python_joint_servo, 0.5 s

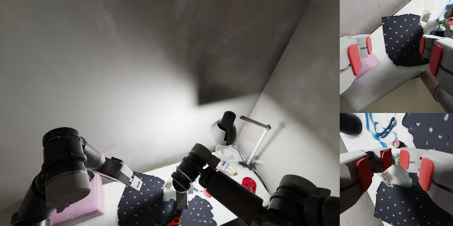R joints -60 116 52 -42 -14 76 141, 357 -80 55, 25 -10 -96, -96 6 -26, 19. L joints -104 -112 157 -116 7 133 -44, 339 171 238, 20 -6 -98, -37 -93 -1, 106. Torso joints 265. Base. Camera 77 -1 905, 69 -2 -72, -1 -100 1
right.servo_j([-1.046, 2.033, 0.901, -0.736, -0.252, 1.320, 2.457])
right.gripper.move(0.019)
left.servo_j([-1.809, -1.954, 2.743, -2.021, 0.115, 2.324, -0.773])
left.gripper.move(0.106)
torso.move(0.265)
base.move(0.000, 0.000, 0.000)

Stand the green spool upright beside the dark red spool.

right.servo_j([-1.042, 2.043, 0.913, -0.700, -0.265, 1.294, 2.462])
left.gripper.move(0.105)
